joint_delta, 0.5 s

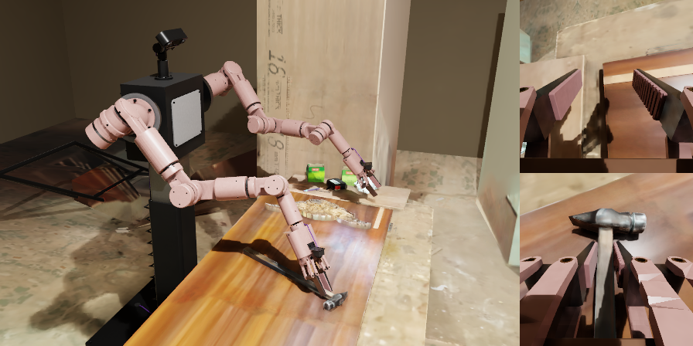R joints -49 82 92 -58 -8 69 37, 666 -390 55, 52 -27 -81, -43 -90 2, 19. L joints -141 -110 82 -46 34 61 -20, 713 307 107, 63 11 -77, -7 -98 -19, 58. Camera 930 -1680 888, -32 88 -34, 94 34 0

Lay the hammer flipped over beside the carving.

R497494497453508544494481 L504500500499500500504502
